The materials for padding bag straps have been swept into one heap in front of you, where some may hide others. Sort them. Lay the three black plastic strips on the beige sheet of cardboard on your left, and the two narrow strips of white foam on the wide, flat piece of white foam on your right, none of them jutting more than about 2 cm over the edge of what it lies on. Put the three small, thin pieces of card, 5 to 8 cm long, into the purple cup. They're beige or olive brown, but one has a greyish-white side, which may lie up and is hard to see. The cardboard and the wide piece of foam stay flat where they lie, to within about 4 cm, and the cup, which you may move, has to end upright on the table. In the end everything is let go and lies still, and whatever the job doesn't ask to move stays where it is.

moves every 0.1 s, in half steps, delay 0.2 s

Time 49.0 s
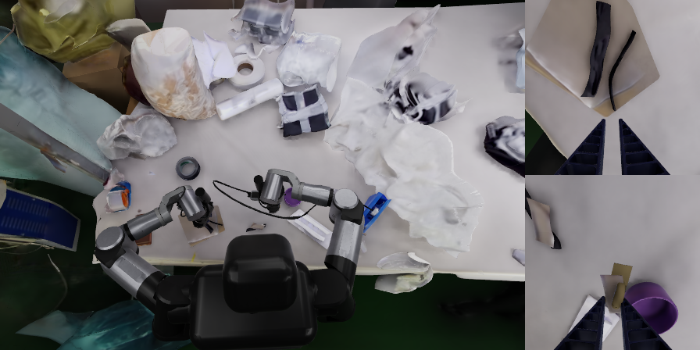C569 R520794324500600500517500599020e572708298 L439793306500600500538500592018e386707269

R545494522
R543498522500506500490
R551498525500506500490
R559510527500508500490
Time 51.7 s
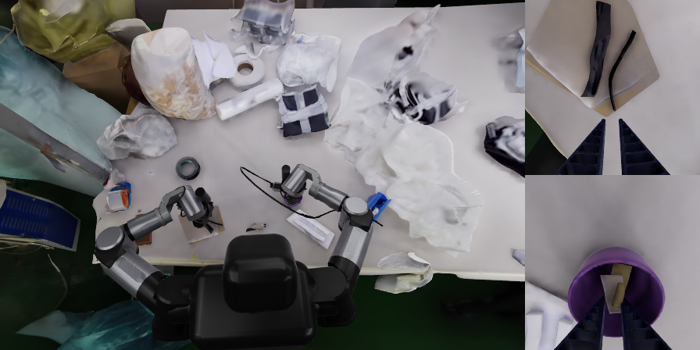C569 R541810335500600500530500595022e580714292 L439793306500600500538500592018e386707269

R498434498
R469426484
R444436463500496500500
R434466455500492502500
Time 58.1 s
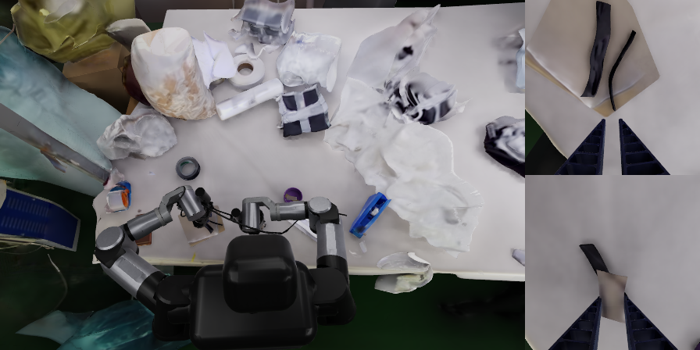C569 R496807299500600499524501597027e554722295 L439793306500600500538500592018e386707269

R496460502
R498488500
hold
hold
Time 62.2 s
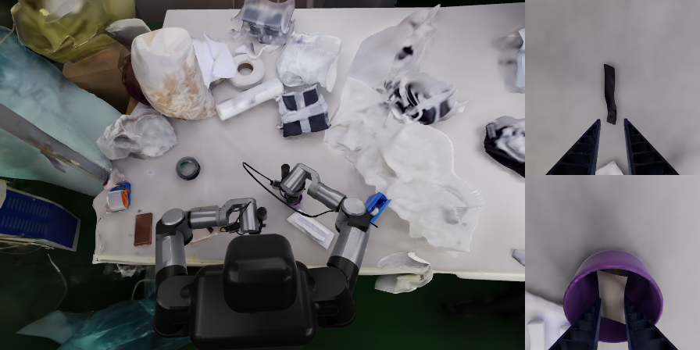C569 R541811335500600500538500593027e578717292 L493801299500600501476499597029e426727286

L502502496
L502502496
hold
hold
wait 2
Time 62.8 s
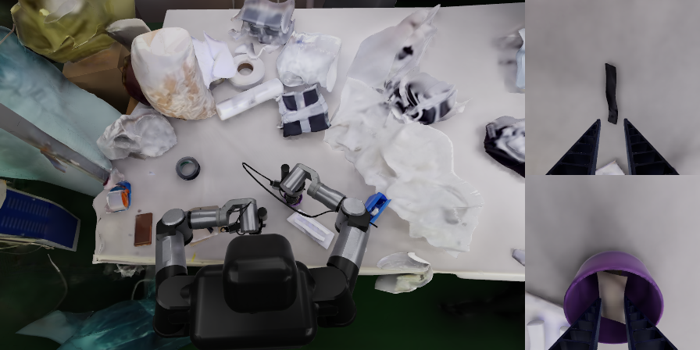C569 R541811335500600500537500593027e578717292 L493801298500600501476500597029e426727286

R500498500500502500514 L496518498
R500496500500502500512 L492538498
R500468500500500500509 L488544495
R500446500 L492536498
R496442504 L494530500
R496468502 L496516500
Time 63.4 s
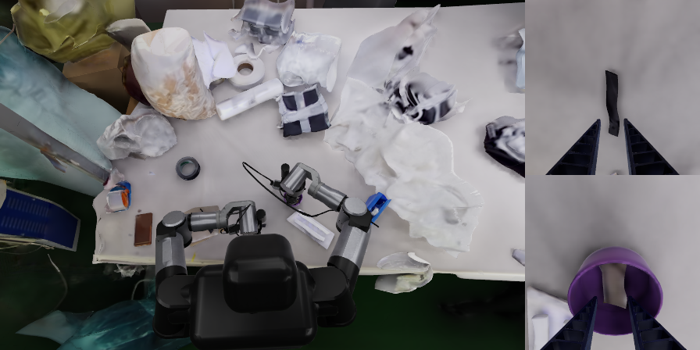C569 R541806335501600500538500593038e579715292 L492809297501600501476500597029e425730284

R498474502 L498514500
R500470500 L500516500
R498468502 L498516500
R498476500 L498512500
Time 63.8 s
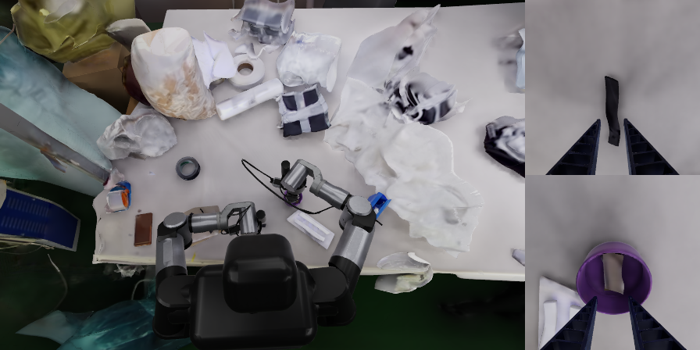C569 R541800335500600500538500593038e581712293 L492812297501600501476500597029e425731283

R498480500 L498510502
R498482502 L498508502
R498484502 L498506500
R500484500 L498508500
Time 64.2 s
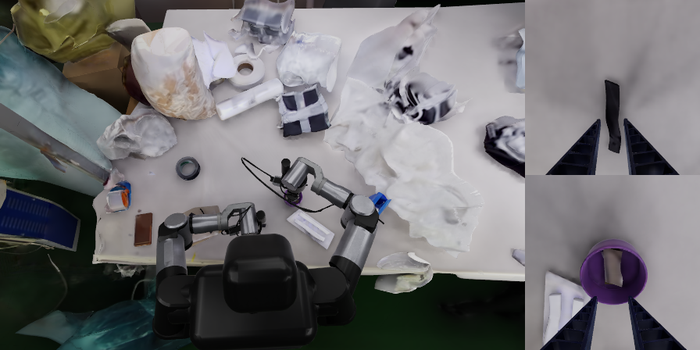C569 R541796335500600500538500593038e582710293 L491814297501600500476500597029e425732283

R500484500 L498508500
R498486500 L498506502
R498492500
R500496500
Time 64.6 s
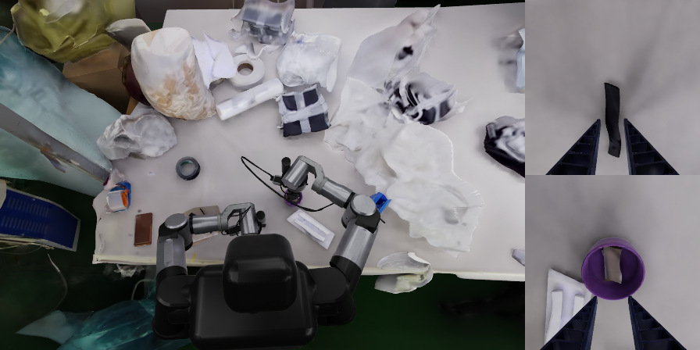C569 R541793335500600500538500593038e582708293 L491816297501600500476500597029e426733282

hold
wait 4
L500500500498500502471
L500500500498500502471
L500498502500500500485
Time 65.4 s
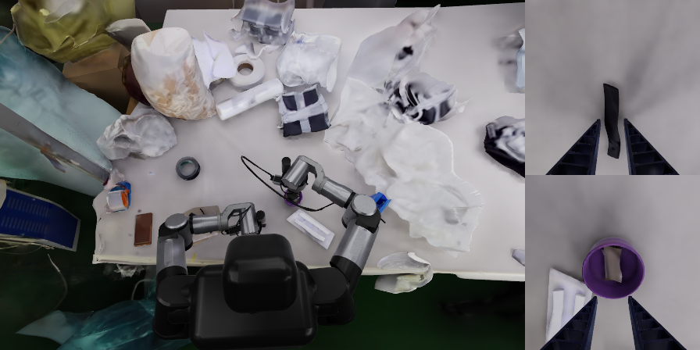C569 R541793335500600500538500593038e582708293 L491816297500600500476500597022e426733282

L500500500500500500488
L500500500500498500488
L500500500500498500488
L500486500
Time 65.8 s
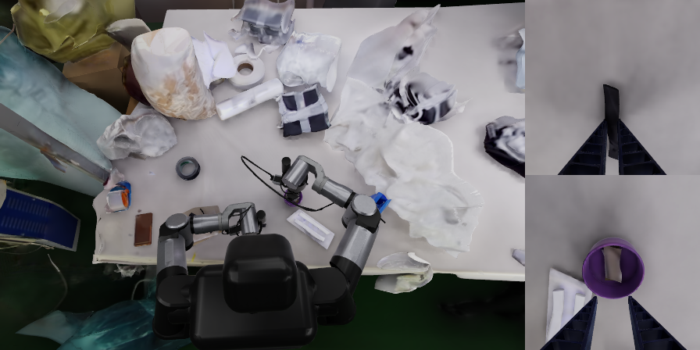C569 R541793335500600500538500593038e582708293 L491816297500600500476500597013e426733283

L500470500
L500448502
L500434502
L502428504
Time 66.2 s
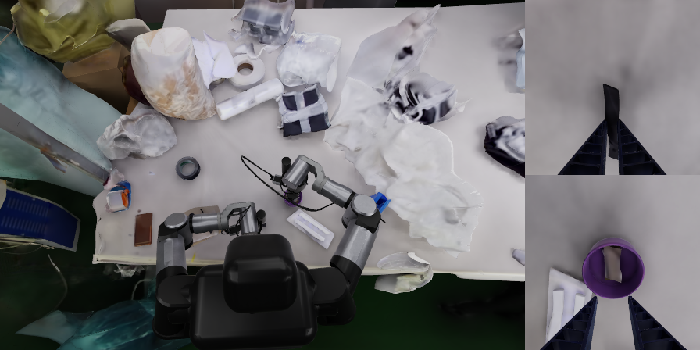C569 R541793335500600500538500593038e582708293 L491812297500600499476501597013e426731283

L502430504
L502458502
L502488502
hold
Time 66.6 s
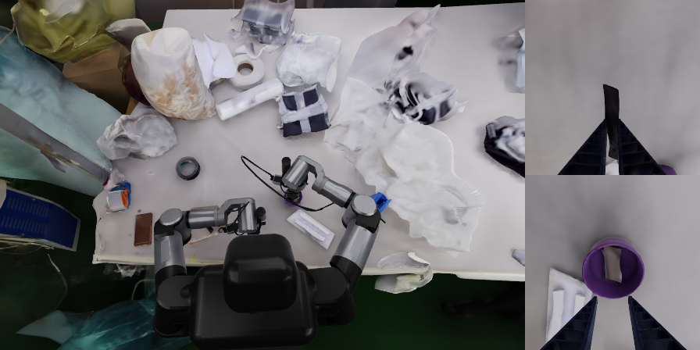C569 R541793335500600500538500593038e582708293 L491798297500600500476500597013e424726286

hold
L470500501500508500490
L440502501500518500490
L456502500500510500490
L460502498500508500490
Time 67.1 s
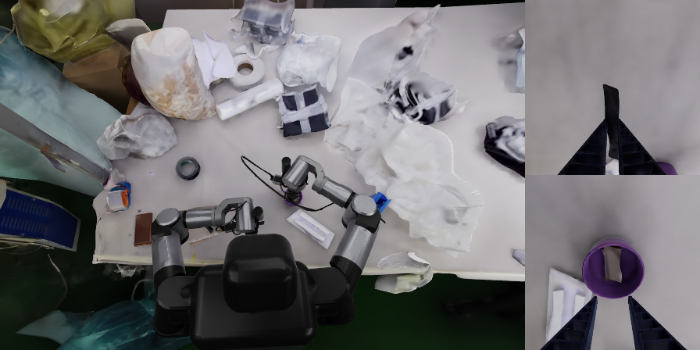C569 R541793335500600500538500593038e582708293 L485798298500600500483500598013e420724286

L444502499500512500490
L432504501500512502490
L436502499500512500490
L434502499500512500490
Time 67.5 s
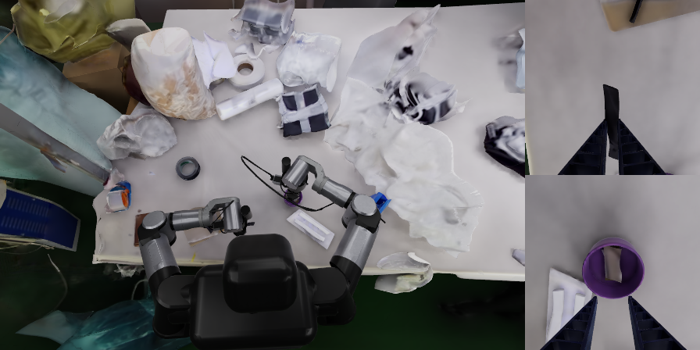C569 R541793335500600500538500593038e582708293 L476798298499600500489500599013e410722283

L432504499500512500490
L432504499500514500490
L430502499500514500490
L432502499500514500490
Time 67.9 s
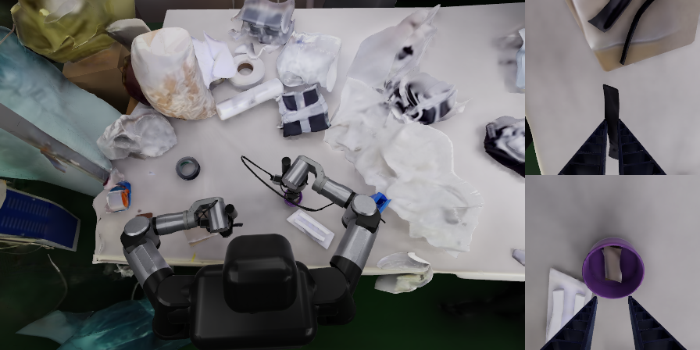C569 R541793335500600500538500593038e582708293 L459799298499600501501499600013e397716276

L430502501500516500490
L430504501498518500490
L430504501500516502490e464482460
L430504501500516502490e466484458
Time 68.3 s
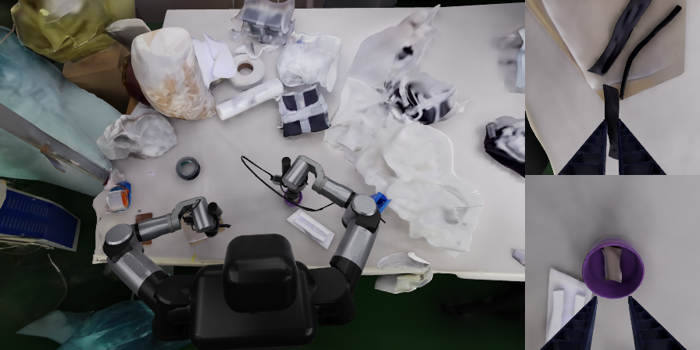C569 R541793335500600500538500593038e582708293 L445799298499600501515500599013e388710269

L428504498500520500490
L436502503500518500490
L436504501500520502490
L432508503500524502490
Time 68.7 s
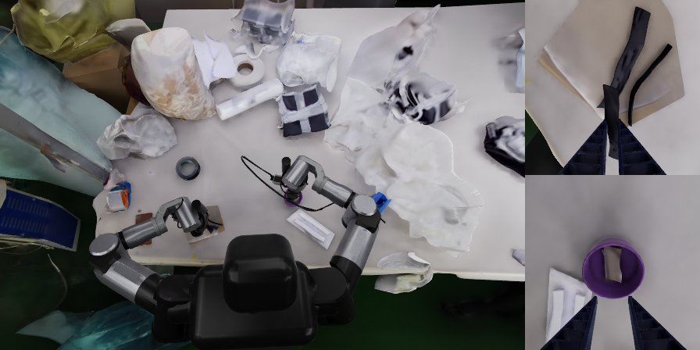C569 R541793335500600500538500593038e582708293 L431800299499600501529500596013e381705262

L454506500500512502490
L460514498500514502490
L454520498500526500490
L462516498498512502490
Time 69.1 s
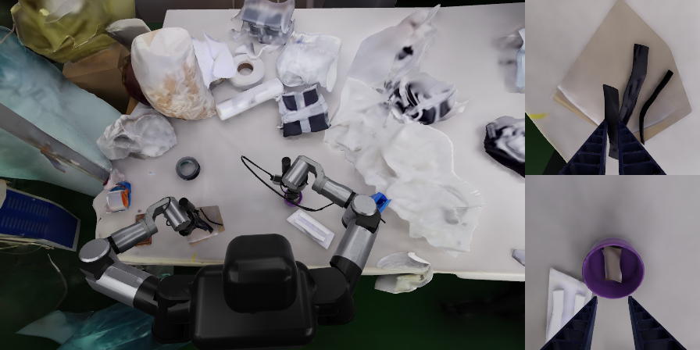C569 R541793335500600500538500593038e582708293 L421801299498600502544499590013e378701258

L476522499498512502490
L482532499500522500490
L480532497500520502490
L488528495498510502490
